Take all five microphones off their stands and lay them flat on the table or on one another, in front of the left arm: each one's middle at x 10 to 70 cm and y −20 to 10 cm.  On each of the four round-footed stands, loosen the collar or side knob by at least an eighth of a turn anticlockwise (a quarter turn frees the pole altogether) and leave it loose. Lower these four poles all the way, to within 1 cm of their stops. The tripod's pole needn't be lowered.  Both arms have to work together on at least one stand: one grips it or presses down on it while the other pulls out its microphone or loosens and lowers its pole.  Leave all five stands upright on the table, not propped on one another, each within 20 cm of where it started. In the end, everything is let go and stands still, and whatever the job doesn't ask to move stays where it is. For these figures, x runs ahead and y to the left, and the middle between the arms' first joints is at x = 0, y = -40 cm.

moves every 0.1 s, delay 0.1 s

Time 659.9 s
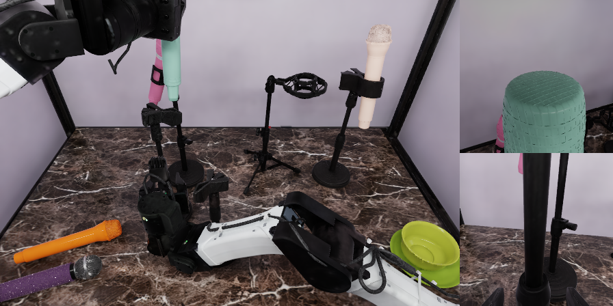C540 R459630391487502599599497513055 L475530391530509595595508469040

L465504474495505506490
L472525481490509510490
L477543490487510514490
L483556496484512517490
L486563498482513518490
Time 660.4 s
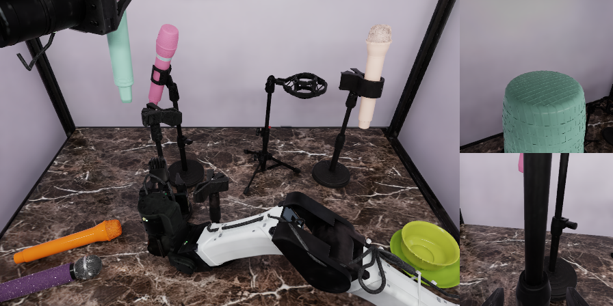C540 R459630391487503599599497513055 L458527380535512593593509464040

L487562497482514517490
L488557497484513515490
R502498490500501501500 L488558497484513515490
R505496480501501502500 L489557498484513515490
R506495475501502502500 L490555499485512514490
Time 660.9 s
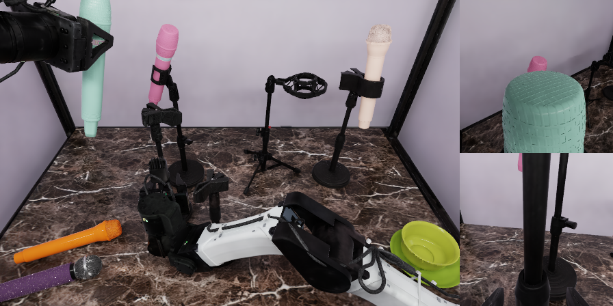C540 R460632391488503599599496512055 L448543379540532586587517453040

R505485464502500503500 L490557500485512514490
R502470456503497505500 L491558500484512514490
R503462452503496505500 L489557500485512513490
R505455452504494504500 L489557501485512513490
R507452454504492503500 L489558500484512513490
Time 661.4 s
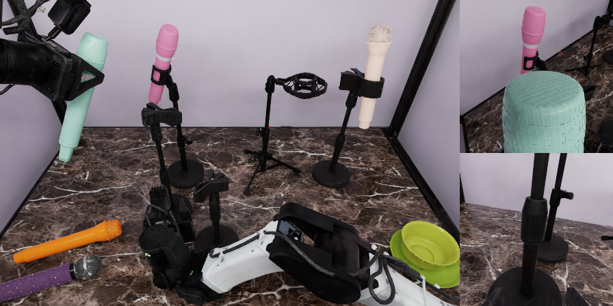C540 R463640377485506599598488516055 L441558379541550576579522443040

R510456455504491501500 L489557500484511513490
R514461457504489501500 L489558500484511513490
R515463457503487501500 L488562501483511513490
R515466458503486501500 L488564502483511513490
R516466462502484502500 L488565504482511512490
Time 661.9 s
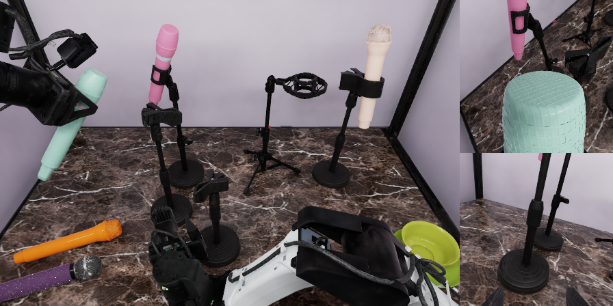C540 R470635358473507596594479528055 L433575380538566565570525433040

R518467465502483503500 L489566504481511512490
R520470468501483503500 L489566504481511512490
R522472476500482505500 L489566502481511512490
R524474482499481507500 L489566501481511511490
R525477486499481508500 L488565500481510511490
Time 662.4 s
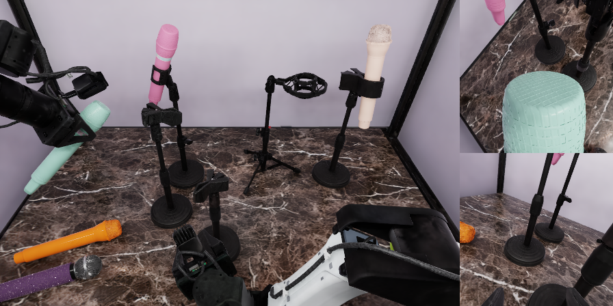C540 R481634347456511589586475545055 L428592382532580551560525424040

R525477496498480511500 L488566500480510511490
R525477504497480513500 L487566499480510511490
R526476513496480515500 L487565498480509511490
R523474518496481516500 L486566497480509511490
R518472517497480517500 L485566496480509512490
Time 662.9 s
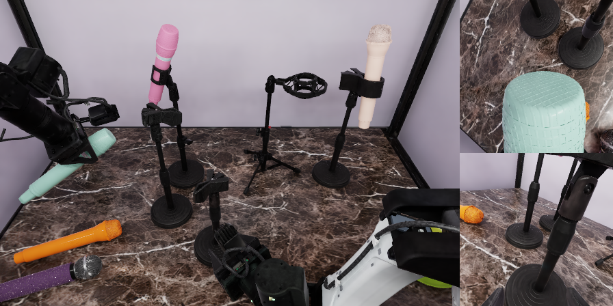C540 R495635349442516580577479560055 L424608385526589537550520416040

R514473516498480517500 L484564495481508512490
R514474519499482515500 L483565495481508512490
R513475522500483514500 L483564495481508512490
R511474522501484513500 L483561496482507511490
R502475525502482512500 L484562497483507511490
